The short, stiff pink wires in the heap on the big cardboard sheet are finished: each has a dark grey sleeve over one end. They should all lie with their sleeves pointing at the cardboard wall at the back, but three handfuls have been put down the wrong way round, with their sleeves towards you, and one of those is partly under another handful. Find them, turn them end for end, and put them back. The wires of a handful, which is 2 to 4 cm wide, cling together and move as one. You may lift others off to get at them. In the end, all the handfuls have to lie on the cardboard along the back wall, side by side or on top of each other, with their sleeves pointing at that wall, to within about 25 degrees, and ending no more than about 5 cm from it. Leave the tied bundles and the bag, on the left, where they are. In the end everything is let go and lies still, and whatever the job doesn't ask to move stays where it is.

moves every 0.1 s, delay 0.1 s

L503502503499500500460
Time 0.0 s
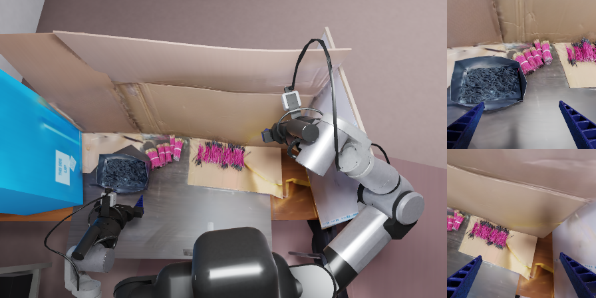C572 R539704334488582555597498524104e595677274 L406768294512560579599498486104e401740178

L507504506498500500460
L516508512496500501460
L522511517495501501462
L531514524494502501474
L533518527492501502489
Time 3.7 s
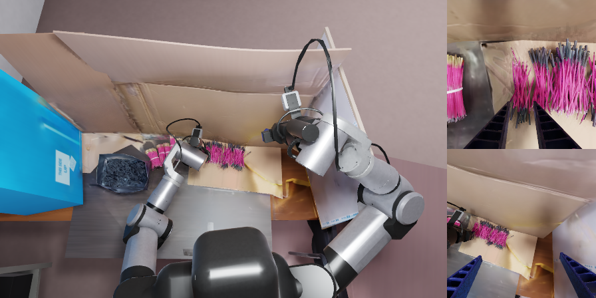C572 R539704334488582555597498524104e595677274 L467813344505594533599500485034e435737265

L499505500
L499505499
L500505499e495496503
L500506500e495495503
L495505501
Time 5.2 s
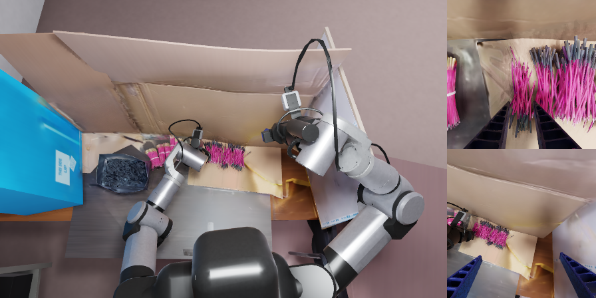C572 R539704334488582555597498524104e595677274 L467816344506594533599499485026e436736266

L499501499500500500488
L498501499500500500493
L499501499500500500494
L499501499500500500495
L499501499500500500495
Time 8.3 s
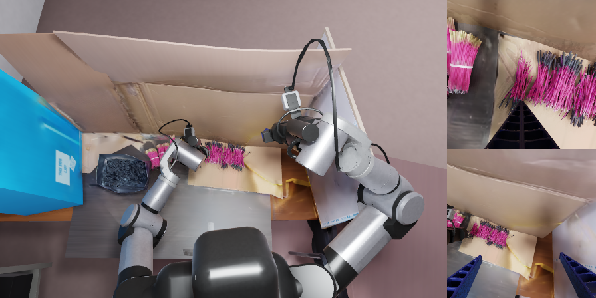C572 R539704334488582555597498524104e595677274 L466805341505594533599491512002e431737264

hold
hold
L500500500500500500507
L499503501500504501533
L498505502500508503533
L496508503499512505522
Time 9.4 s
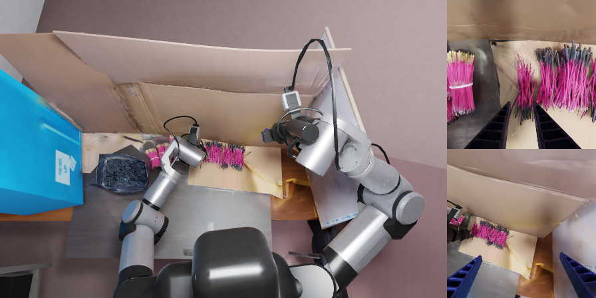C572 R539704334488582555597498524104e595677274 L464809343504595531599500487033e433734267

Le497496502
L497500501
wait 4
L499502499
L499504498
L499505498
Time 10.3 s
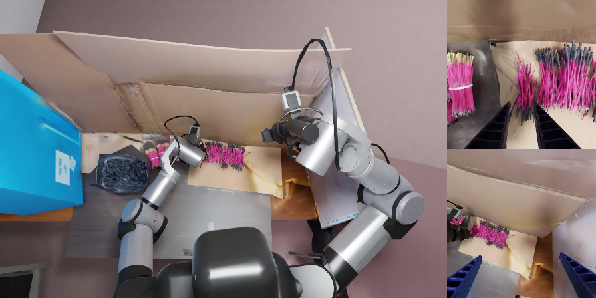C572 R539704334488582555597498524104e595677274 L464810343504595531599500487033e432733267

L499505498
L499505498
L499506497
L500505498
L500506499e501496503
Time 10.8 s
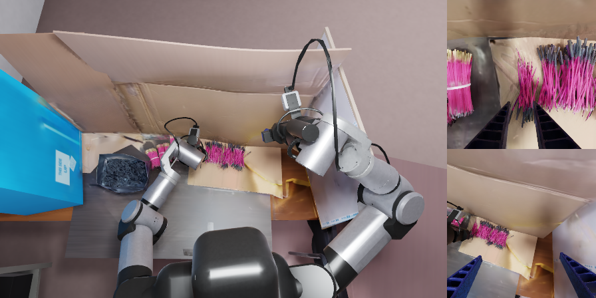C572 R539704334488582555597498524104e595677274 L464812343504595531599500487033e432734267

L501506499e501495504
L499504500
L500504500
L500505500
L502505499
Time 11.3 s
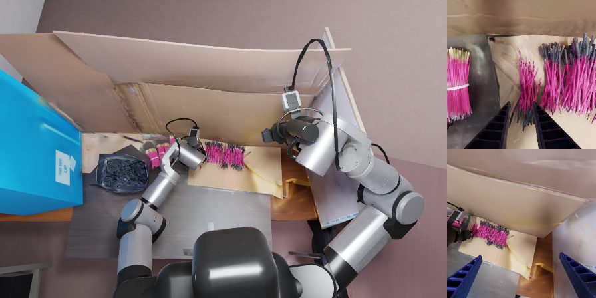C572 R539704334488582555597498524104e595677274 L463814343504595531599500487033e432733267

L502505499
L502506499
L501506499
L500500500
L500500500
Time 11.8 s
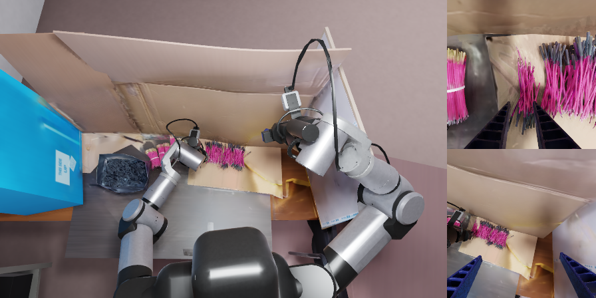C572 R539704334488582555597498524104e595677274 L464816343504595531599500487033e433734267

hold
hold
L500501499500500500482
L500501499500500500482
L499501499500500500489
L498502499
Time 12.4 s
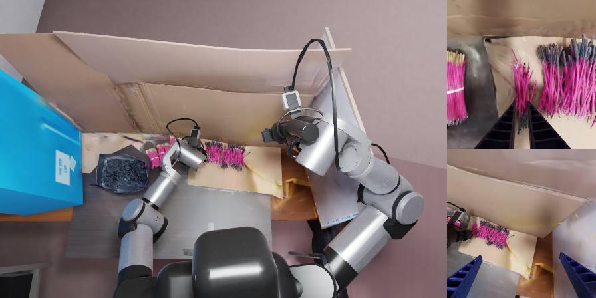C572 R539704334488582555597498524104e595677274 L464815343505595531599500486016e433734267

L498502499
L498501499
L498501499
L499501499
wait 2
L499500499500500500519
L499500499500500500519
L502500499499500500511
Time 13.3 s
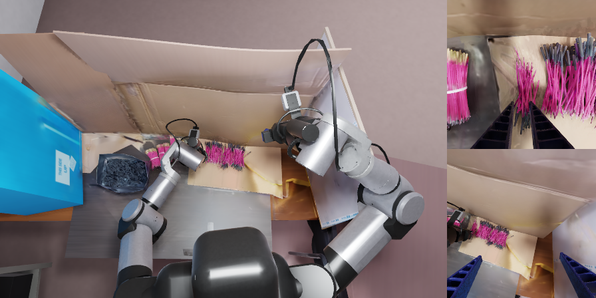C572 R539704334488582555597498524104e595677274 L462816343504595531599501487033e432734267

L505500499
L506499499
L506499499
L506499499
L506499499
L506499499
L506499499
L506494499
L506489499
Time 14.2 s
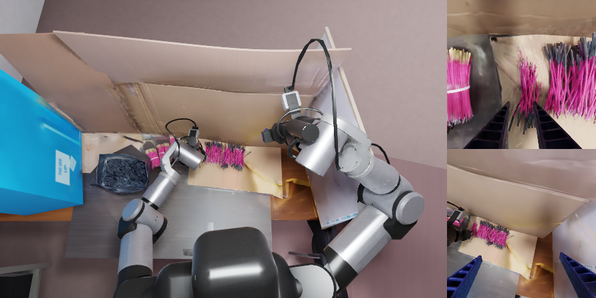C572 R539704334488582555597498524104e595677274 L462815343503595531599501487034e432733267

L506489500
L506490502
L506493503
L504495503
L504496503
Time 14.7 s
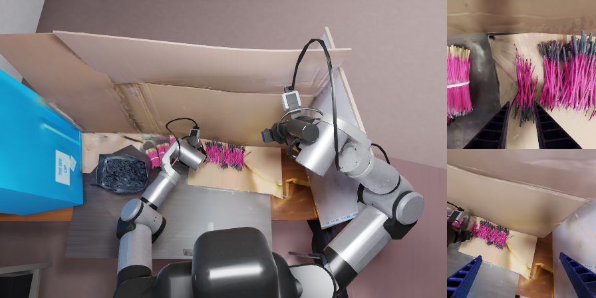C572 R539704334488582555597498524104e595677274 L464813342503595530599501487034e431733267

L504496503
L504496503
L504496503
L503497502
L502498502
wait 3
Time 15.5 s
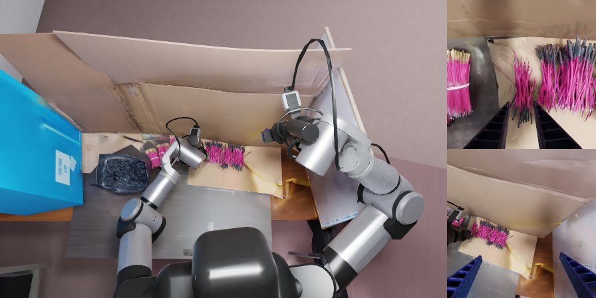C572 R539704334488582555597498524104e595677274 L464812343504595531599500487034e432733268

hold
L500502500
L500504500
L500505499
L500504499
L499505499
L499506499
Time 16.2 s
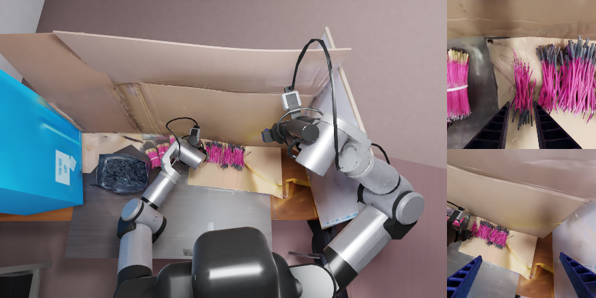C572 R539704334488582555597498524104e595677274 L464813343504595531599500487034e432733268

L499506499
L500506499
L500506499
L500506499
L499506499e497498501
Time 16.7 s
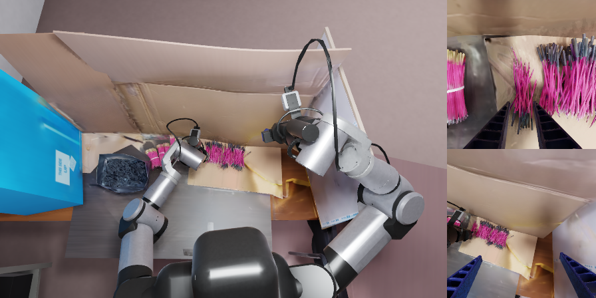C572 R539704334488582555597498524104e595677274 L464816343504595531599500487034e433733268

L499506499e497498501
L497504500
L497505500
L500500500
L500500500
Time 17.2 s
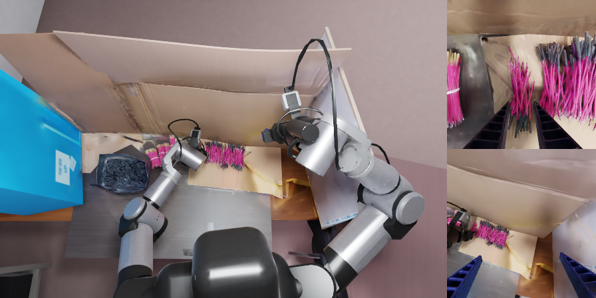C572 R539704334488582555597498524104e595677274 L464817343504595530599500487034e433733268

L502499501
hold
hold
hold
L500500500500500500488
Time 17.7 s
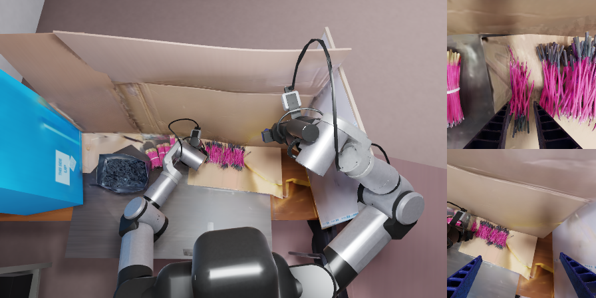C572 R539704334488582555597498524104e595677274 L465817343504595530599500487034e434732268

L500500500500500499488
L500500500500500499493
hold
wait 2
L499502500
L499504500
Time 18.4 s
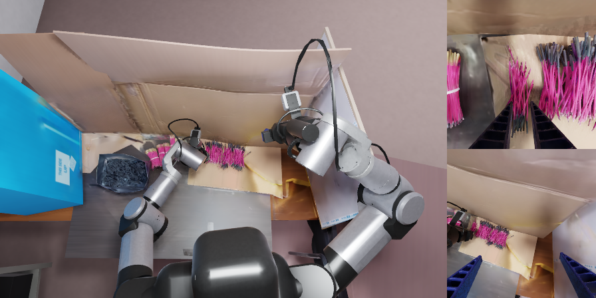C572 R539704334488582555597498524104e595677274 L465817343505595531599499486026e434732268

L499505500
L499506499
L499504499500500501487
L499503499500500501487
L499503499500500500489
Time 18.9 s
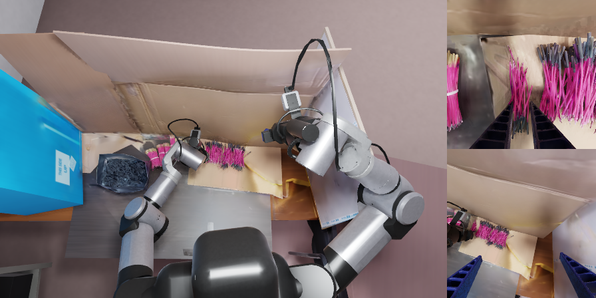C572 R539704334488582555597498524104e595677274 L465818344505595531599499486024e434733268

L500503499500500500490
L500503499500500500490
L499503499500500500490
L499503499
L499503498
L499503498
L500503499
L500503499
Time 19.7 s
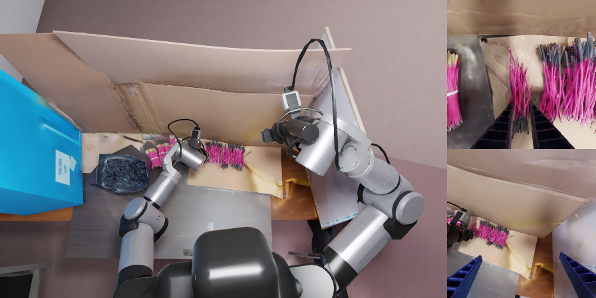C572 R539704334488582555597498524104e595677274 L465818344505595531599499486023e434733268

L499503498
L499503498
L499503499
L499503499
L499503498
L499495498500500501507
L499488497
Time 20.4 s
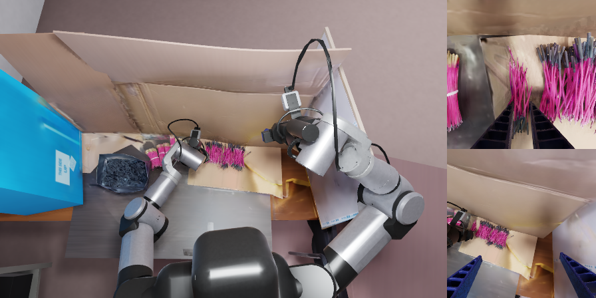C572 R539704334488582555597498524104e595677274 L465817343505595531599499487024e433733268

L499479497500498500500
L500473497500496499500
L500474497500483494500
L501477497499470489500
L499480497499459486500
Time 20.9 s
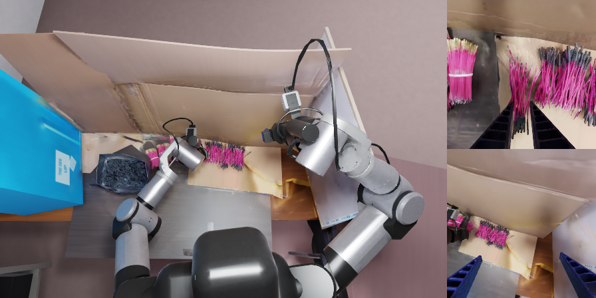C572 R539704334488582555597498524104e595677274 L464807341504595531600493506024e428732267

L499480498499452483500
L500485497499450482500
L500489498499450482500
L503495499499450482500
L502499500499450481500
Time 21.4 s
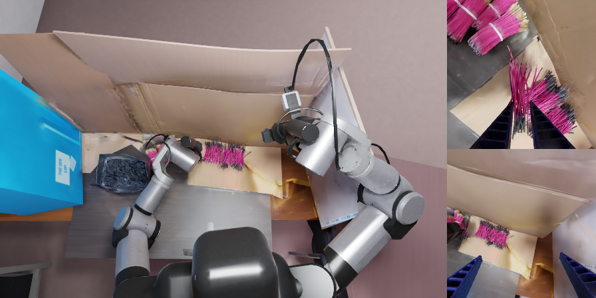C572 R539704334488582555597498524104e595677274 L463799341504594534542468585024e427739262

L503500501499450481500
L502500502499450481500
L503500503499451480500
L502501503498450480500e510509492
L503501504498450480500e510505495
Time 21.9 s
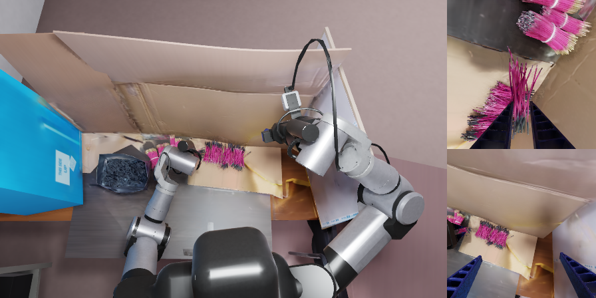C572 R539704334488582555597498524104e595677274 L464799342505593536454470584024e434746256

L503501506499451480500
L504506506498455481500
L503509506498459483500
L503513506498474489500e504498503
L503515506499488494500e495495506
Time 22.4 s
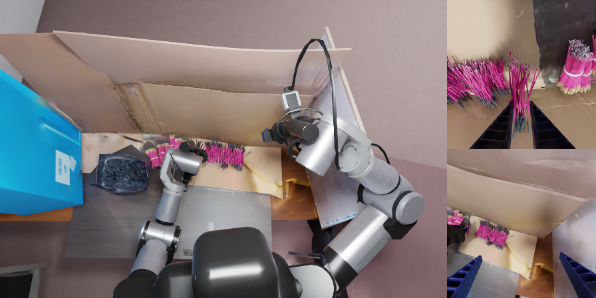C572 R539704334488582555597498524104e595677274 L465802345506592538402497521024e441748255

L499516507499496499500
L503516507
L504518508
L504520509e496489512
L503520505e494490511
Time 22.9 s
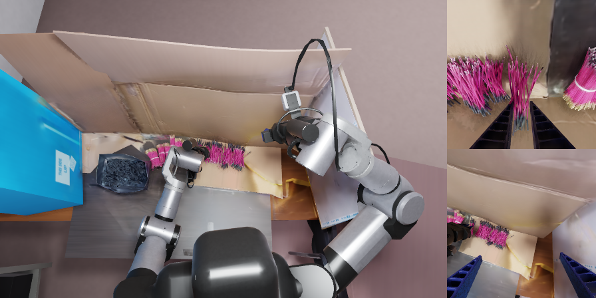C572 R539704334488582555597498524104e595677274 L466810350507592538401501514025e441745258

L499519503499500502507
L500516501
L500514499
L500509498e495497503
L500505498e494498502
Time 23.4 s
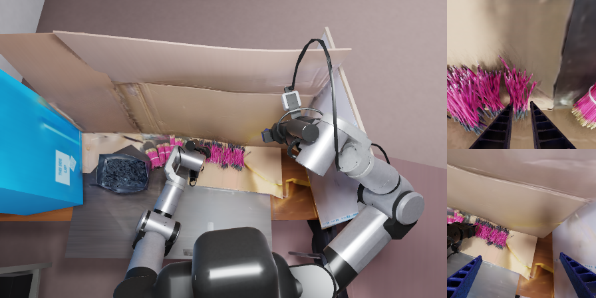C572 R539704334488582555597498524104e595677274 L467817352506593537401501513025e441742261

L499502499
hold
hold
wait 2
R498505500500500500460 L499501499500500500514
R497509500499501500460 L499501499500500500511
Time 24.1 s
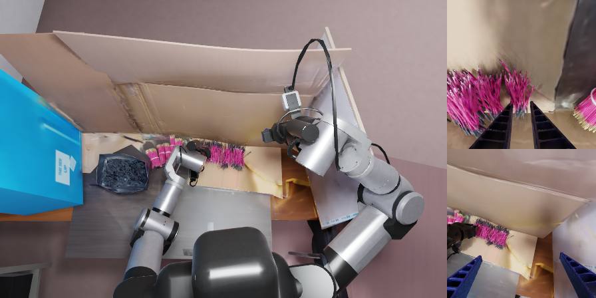C572 R539705334488582555597499524092e595677274 L467817352506593537401500514029e439741262

R493520501498502500460 L500495499500500500506
R490528501498502500464e502498498 L500487501
R486540500497503500476e501499499 L497479501e482497501
R487544501497504499489 L494475500e476497501
R482552501497504499500 L487473499503501501534
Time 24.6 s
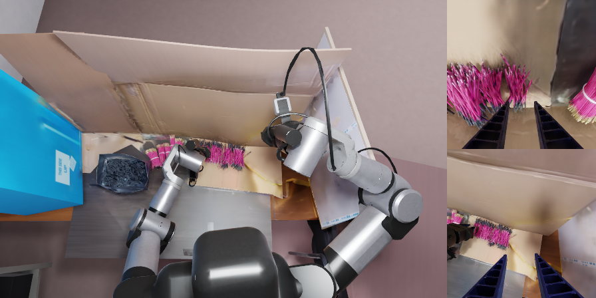C572 R534720336490584553598500518037e593680276 L464811350505593536401500513036e434741261

R480557500496505500500 L485473497503501499534
R478562499495505500500 L478475494501501499522
R477564500495506500500 L475472495502500499505
R476567500495506500500e477526515 L474472494
R477568501495507500500e474528514 L475473493
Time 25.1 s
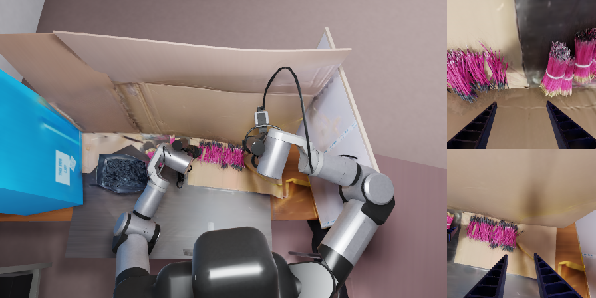C572 R522750337495587548600502507037e584693283 L453798347506592539401500514070e423741258

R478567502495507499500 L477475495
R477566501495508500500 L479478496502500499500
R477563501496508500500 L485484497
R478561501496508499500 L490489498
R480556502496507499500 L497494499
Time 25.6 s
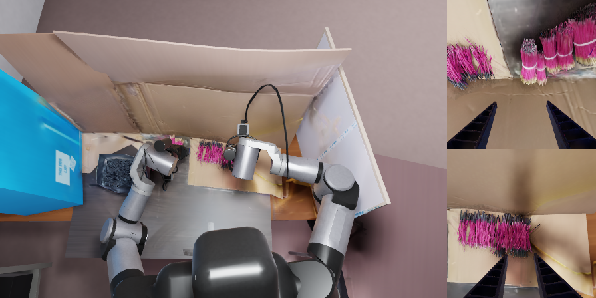C572 R510779338500590543600502495037e570707288 L444790345506592540401501514070e415740256

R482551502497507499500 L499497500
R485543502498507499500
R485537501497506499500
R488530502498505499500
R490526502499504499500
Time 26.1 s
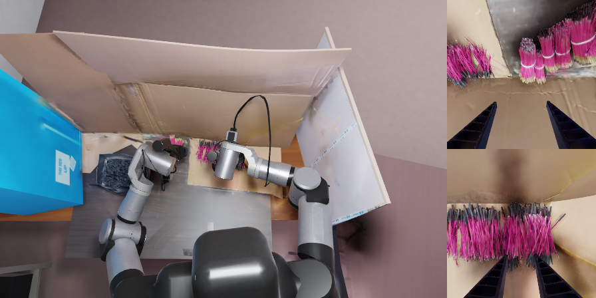C572 R500803339506592538599501483037e553719288 L444789345506591540401501514070e414740256

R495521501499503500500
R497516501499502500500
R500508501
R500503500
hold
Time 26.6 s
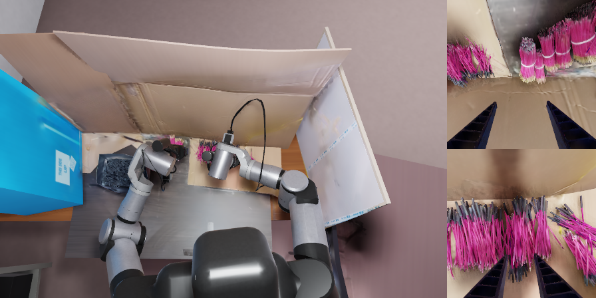C572 R498809339507593537598501480037e547722286 L444789345506591540401501514070e414740256

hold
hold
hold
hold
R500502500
